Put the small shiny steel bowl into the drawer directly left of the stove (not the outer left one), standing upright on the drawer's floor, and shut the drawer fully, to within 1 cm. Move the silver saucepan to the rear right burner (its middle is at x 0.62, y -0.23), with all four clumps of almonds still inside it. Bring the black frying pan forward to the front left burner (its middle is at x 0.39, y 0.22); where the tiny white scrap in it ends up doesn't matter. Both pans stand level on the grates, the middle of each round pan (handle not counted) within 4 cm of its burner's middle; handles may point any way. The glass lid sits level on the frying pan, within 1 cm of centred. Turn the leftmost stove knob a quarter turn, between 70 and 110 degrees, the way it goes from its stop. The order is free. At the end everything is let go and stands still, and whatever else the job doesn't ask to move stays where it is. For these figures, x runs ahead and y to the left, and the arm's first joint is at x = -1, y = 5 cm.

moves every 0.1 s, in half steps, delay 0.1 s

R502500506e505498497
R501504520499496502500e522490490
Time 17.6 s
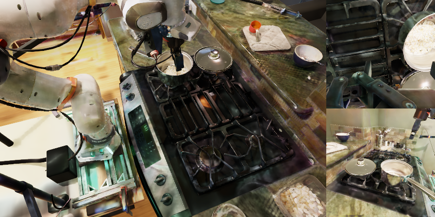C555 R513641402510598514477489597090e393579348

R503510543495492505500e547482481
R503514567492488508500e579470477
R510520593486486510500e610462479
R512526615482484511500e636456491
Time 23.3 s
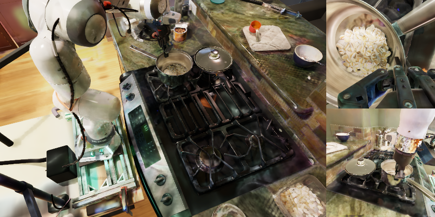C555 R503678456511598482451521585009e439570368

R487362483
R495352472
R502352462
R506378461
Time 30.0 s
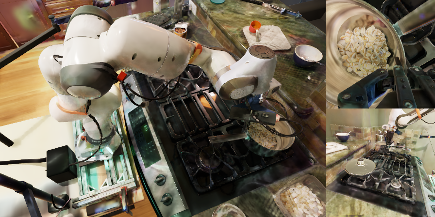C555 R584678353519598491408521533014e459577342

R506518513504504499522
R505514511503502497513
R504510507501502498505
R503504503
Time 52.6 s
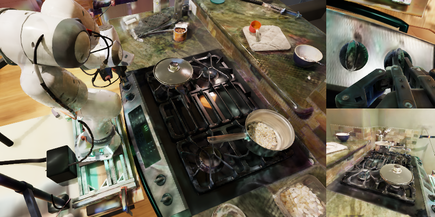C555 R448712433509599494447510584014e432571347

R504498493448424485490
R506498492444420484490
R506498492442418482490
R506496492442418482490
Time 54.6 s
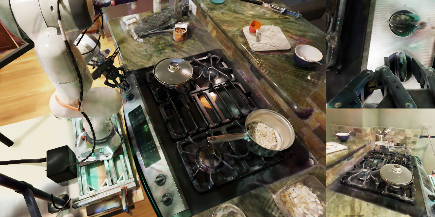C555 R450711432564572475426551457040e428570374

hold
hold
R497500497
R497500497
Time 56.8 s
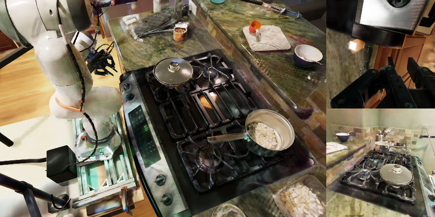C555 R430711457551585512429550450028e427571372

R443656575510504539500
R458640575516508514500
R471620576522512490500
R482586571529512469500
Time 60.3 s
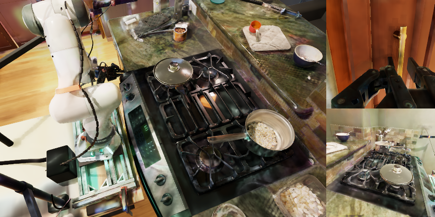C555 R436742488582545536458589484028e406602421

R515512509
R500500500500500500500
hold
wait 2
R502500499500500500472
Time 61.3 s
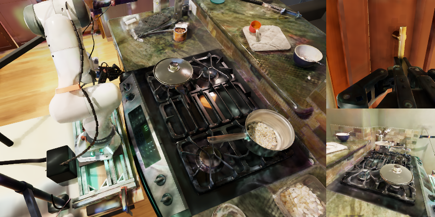C555 R436743489582545536458589483010e406603422

R486502493499500504491
R458504482496500509491
R429504473496500516491
R396504459493500520491
R369504450493498527491
R355506445491498529491
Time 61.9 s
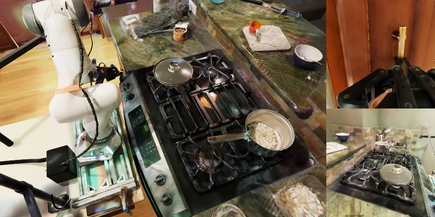C555 R431743487580548536455588483010e405602421

R350506443490498532491
R355506443488498532491
R359508446488498532491
R362508448488498532491
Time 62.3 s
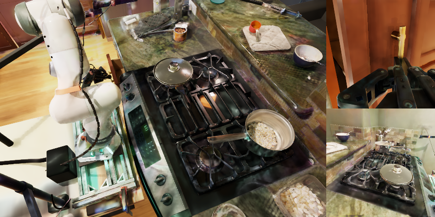C555 R412743480574557535446582480009e403599417

R364508447488498532491
R371508450490498532492
R376510452489498530492
R399510461490498525492
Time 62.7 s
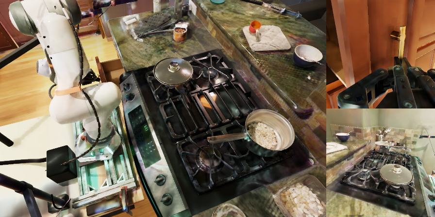C555 R395743473567566533438575477009e401596414

R421510469491500521492
R449510478494502516492
R467510486495502512492
R477510492494502510492
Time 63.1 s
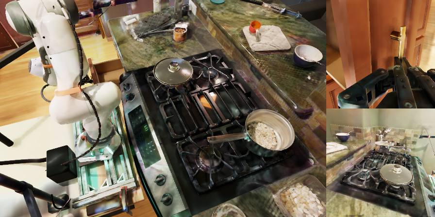C555 R386743470562571533433570475009e400595412

R479510491494502510492
R479510491494502510492
R479510491494502510492
R479510491494502510492
R479510491494502510492
R479510491494502510492
R479510491494502510492
R479510491494502510492
R479510491494502510492
R479510491494502510492
R488504495497502505518
R499500498500500500518
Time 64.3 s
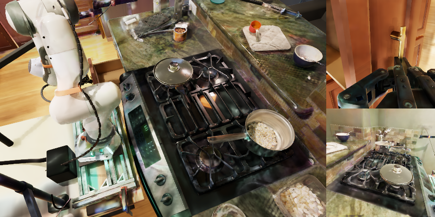C555 R386743470562571533433570475009e400595412

R494492491503498505518
R492484486506496509509
R478462464514490521500
R469438446521484532500
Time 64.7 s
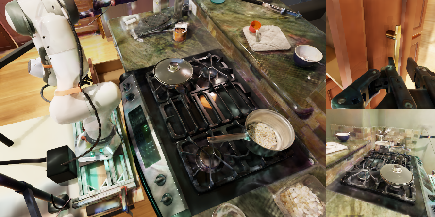C555 R384743469559573535431568475027e401594411

R468404428531476537500
R471376415539470537500
R512350427548462518500
R549334443555458498500
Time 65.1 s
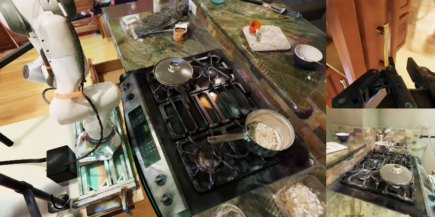C555 R376734463540575552423559475027e405584400

R594338471555484496513
R627346493554510502513
R646366513547546521511
R656384525539570537500
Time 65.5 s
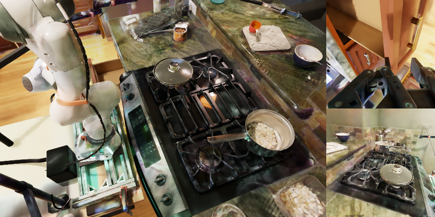C555 R387715459536560572424563486039e414574380

R665400529532586550500
R667408528529594554500
R663416521528596559500
R655422515527596561500
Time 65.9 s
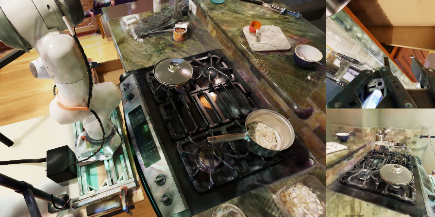C555 R410701465552557564415543530040e424570368

R652424505527596561500
R650422497527598561500
R651422483527598561500
R650420473528598559500
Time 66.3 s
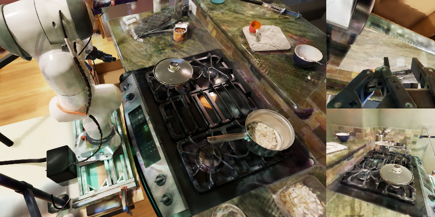C555 R434690467561567543434513574040e432570357

R651420454528598557500
R653418439527600555500
R657416415526602551500
R659414398525604547500
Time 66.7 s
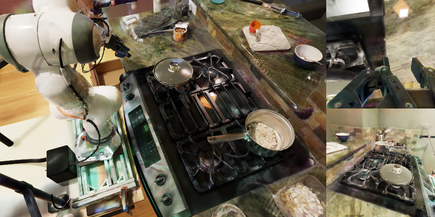C555 R458679462557579522480488597040e437572343

R657414384523604548500
R655416376523604546500
R654416372521604546500
R652418373521604546500
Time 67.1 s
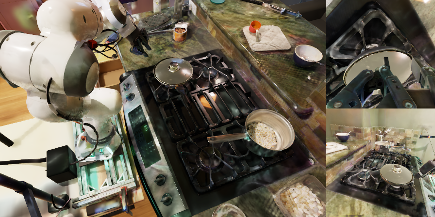C555 R485666446545589504537477590040e438576330

R647422368520606544500
R642426365520606542500
R631436355519608539500
R625444349517608535500
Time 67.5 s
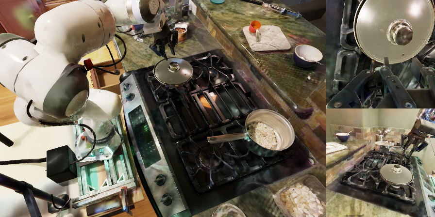C555 R510654425525597497582480554040e434578324

R614456337514608527500
R604466332510608522500
R587480322507606517500
R575490315505604511500
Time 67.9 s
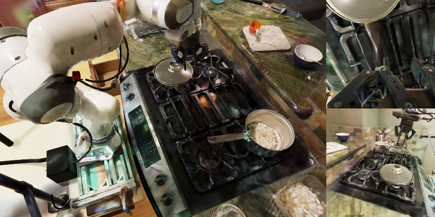C555 R530648399512599495599488500040e430578325

R561502308502600506500
R549510303501596502500
R540518299496592499500
R539522295493590496500
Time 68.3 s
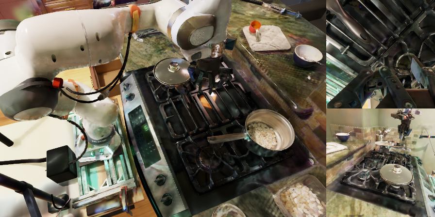C555 R540648368508599492586489451040e425577328

R541532295492586494500e498476563
R546542298492582492500e518472576
R544556306492570494500
R541568319493562496500
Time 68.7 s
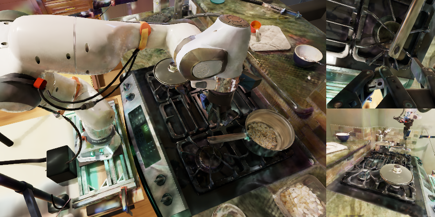C555 R545653335507599486557484419040e423575333

R538580333495552497500
R536588341497546497500e602480579
R534594348497538497500e620486584
R533598351496532499500
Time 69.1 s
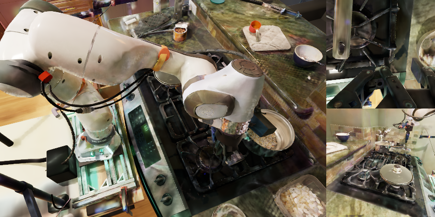C555 R550665309506598482533481407040e431572340

R531592368496524501500
R529580383495518503500
R526556412495512503500
R524538436496508501500
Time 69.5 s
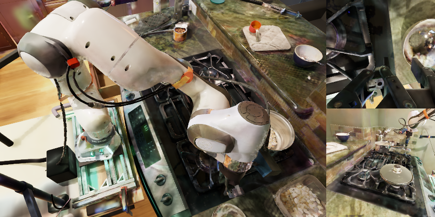C555 R552678290505598481519480404040e447572350

R519520462
R513506478
R509498487
R506494492
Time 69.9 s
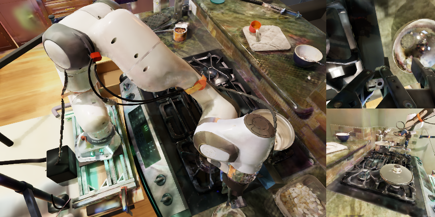C555 R554682285503597477517477404040e457574355

R505494495
R505496497
R503498497
hold
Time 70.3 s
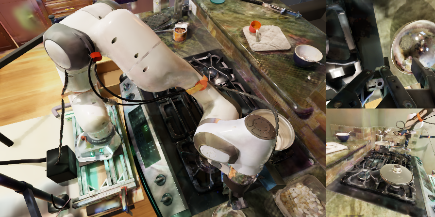C555 R554682284504598479517478404040e457574355

hold
hold
hold
hold
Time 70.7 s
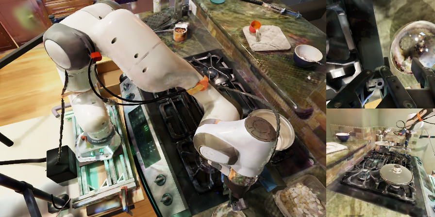C555 R555682284504598479517479404040e457574355

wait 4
R499508502
R496516501
R494540500
R489562499
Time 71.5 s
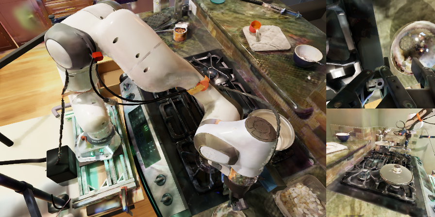C555 R555682284504598479517479404040e458575356

R487574497
R488578495
R492574494
R495570491
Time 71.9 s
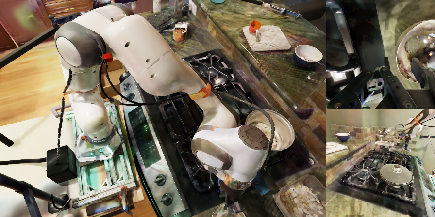C555 R554692283504598480517479404040e463576358

R497558490
R498548492
R499530496
R500516500
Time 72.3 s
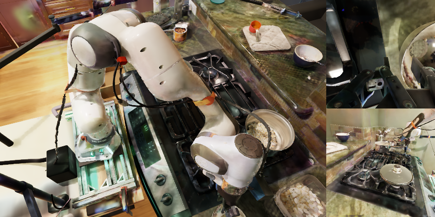C555 R553700282503598479517479404040e469579359

R501506502500498500460
R501500504500498500460
R501500504502498499463
R501500504501498498473
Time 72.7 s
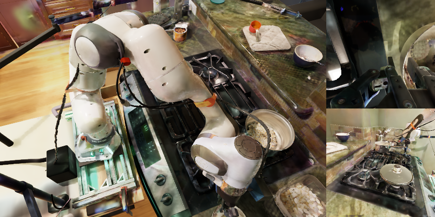C555 R553701281503598479517479404023e470580360

R501500502501498498482
R499498502502500499491
R494502508
R494502508
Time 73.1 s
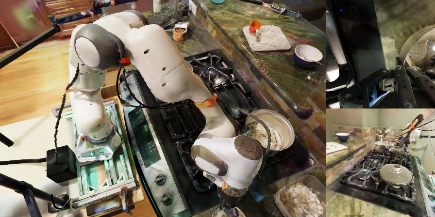C555 R554701281504598478517478404005e471580359

R494502508
R494502508
R494502508
R494504508
R494504510
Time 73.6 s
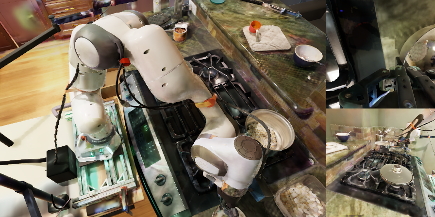C555 R554701281504598478517478404004e470580359

R492492510
R492482510
R491456515
R493432514
R496406524
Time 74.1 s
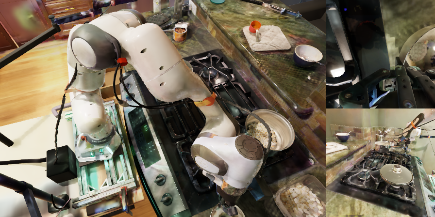C555 R553700283502598481518481404004e468579358

R496390532495502497496
R495382551497502495496
R491380569497504495496
R489390575498504492496
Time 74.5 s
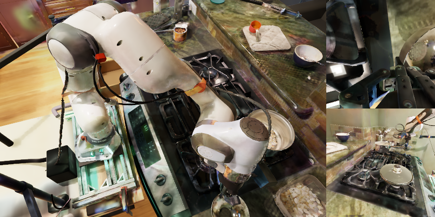C555 R552687289501598480520480404004e456574355

R489400575500504492496
R491426558500504492496
R492446541498504494496
R497470519497504495496
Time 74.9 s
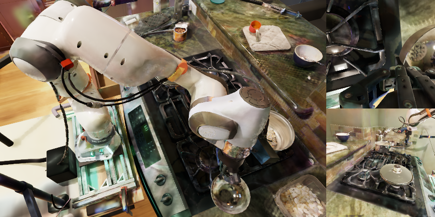C555 R550673300502598481520481404004e441571348

R501486504495506497496
R505494495495506497496
R506496490493506498496
R508496490493504498496
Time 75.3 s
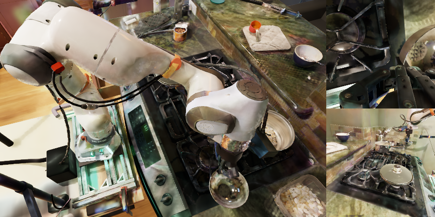C555 R549671303503598482520482404004e437571345

R508496490493504498496
R508496492495504497496
R507498494
R507496494
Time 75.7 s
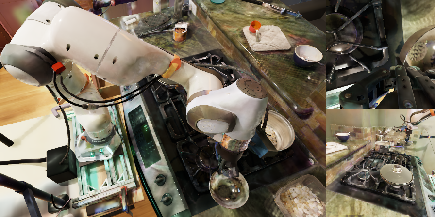C555 R549670303503598480518479404004e437571345

R507496494
R505496497
R505496497
R506498498
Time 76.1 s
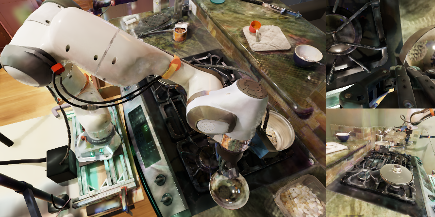C555 R549670302503598479517479404004e437571345

R504500499
hold
hold
hold
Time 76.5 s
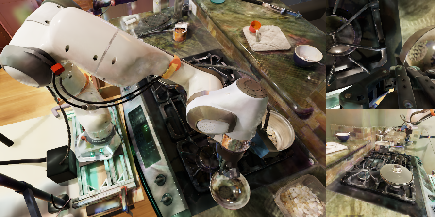C555 R550670302504598479517479404004e436571345

hold
R501496510500496500496
R501492520500492500496
R499476552500480500496
R498462579500470500496
R491440620502456501496e436500492
R482426650503444503496e425502491
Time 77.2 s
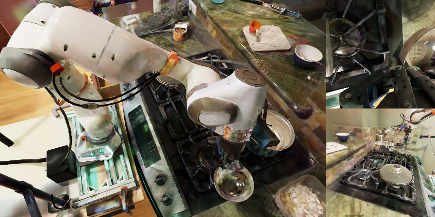C555 R552667309507597478525477406004e434571344

R471416671503434503496
R461414680503428503496
R447422684502422506496
R438430688502418506496e427514476
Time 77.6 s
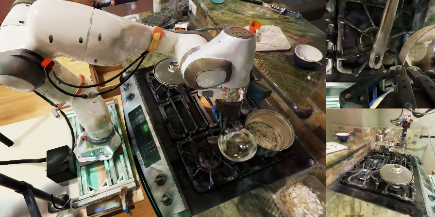C555 R553654335514597482554477419004e425572342

R429444691500414506496e435516472
R419456693502410506496
R409472694502408508496
R398482693502408508496
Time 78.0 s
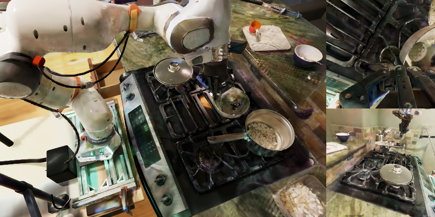C555 R546643365521597488583475450004e417574338

R388496687500406508496
R379504683500406508496
R371518677498406509496
R368526672498406509496
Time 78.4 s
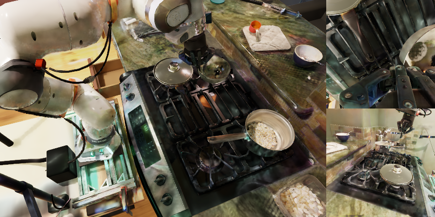C555 R532641395524597498597476494004e416576332

R364534666500406506496
R366538666500406506496
R363542661502406506496e526498495
R360546657502406506496e531492508
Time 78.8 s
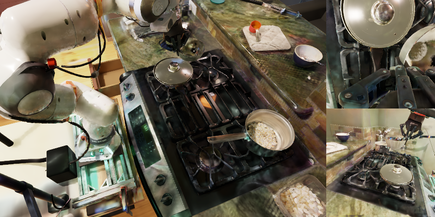C555 R513644422522597508589477539004e419577327

R352554645499408504496
R348562636499410504496
R343570618497416505496
R339576603497422505496
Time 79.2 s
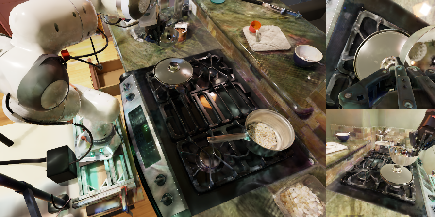C555 R491650445515597518561477575004e425577327

R337582580497428503496
R333586563497434503496
R329592543497440503496
R328594529497442505496
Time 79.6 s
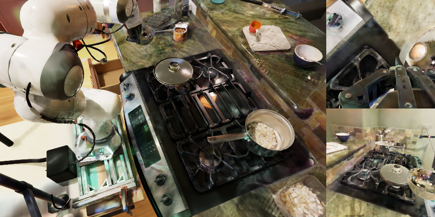C555 R466661458509597521530477593004e431576330

R328596521497446505496
R330598514497448503496
R338604514495452503496
R344612514495454503496
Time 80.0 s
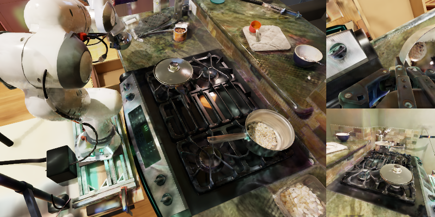C555 R439673463502597523503477597004e434574334

R378624518494464502496
R408634520492472502496
R444646523490484503496
R467654525490492503496
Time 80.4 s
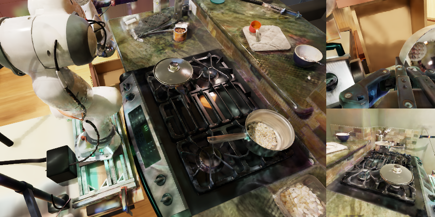C555 R420688465498597523485476596004e435571346

R482660527490496501496
R489664528490498501496
R492658525490498501496
R495650528489500499496
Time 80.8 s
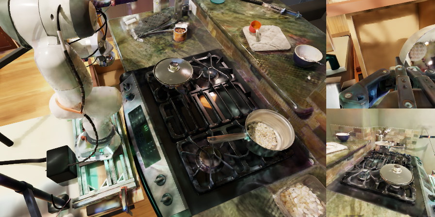C555 R416709468496598522482478596004e431570368

R499638527491502498496
R500630525493502498496
R506622521496504499496
R507620517
